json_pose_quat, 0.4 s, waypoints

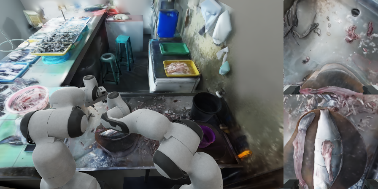R 408 179 293, -3 3 -100, -91 -42 1, 76. L 571 370 287, -1 0 -100, 63 -78 -1, 75. Camera -86 -12 1129, 68 2 -73, 4 -100 1
{"right": {"position": [0.408, 0.179, 0.293], "rotation": [0.005, -0.843, 0.538, 0.021], "gripper": 0.076}, "left": {"position": [0.571, 0.370, 0.287], "rotation": [0.003, -0.942, -0.334, 0.002], "gripper": 0.075}}

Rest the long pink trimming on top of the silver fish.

{"right": {"position": [0.412, 0.179, 0.302], "rotation": [-0.002, -0.838, 0.545, 0.004]}, "left": {"gripper": 0.076}}
